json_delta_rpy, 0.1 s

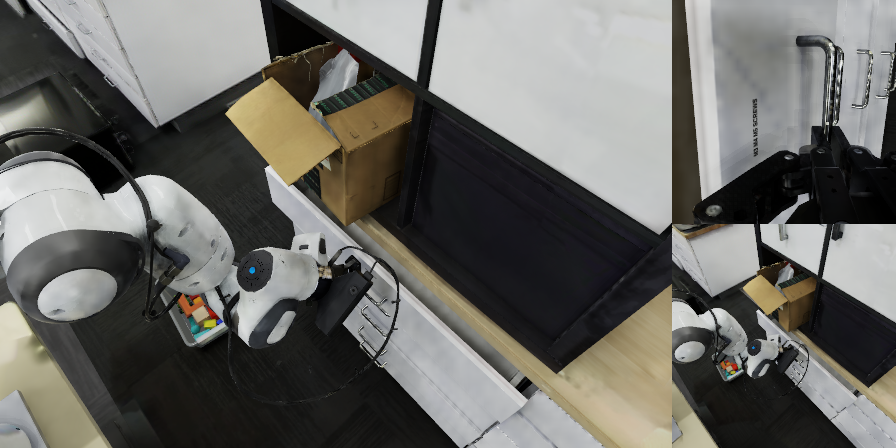R 694 -125 -113, 59 -10 -80, -81 3 -59, 8. Camera 357 -456 815, 37 43 -82, 73 -68 -3

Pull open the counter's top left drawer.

{"arm": {"position": {"x": -14.4, "y": 0.2, "z": 0.3}, "rotation": {"roll": 0.1, "pitch": 0.8, "yaw": 0.0}, "grip": 0.00}}
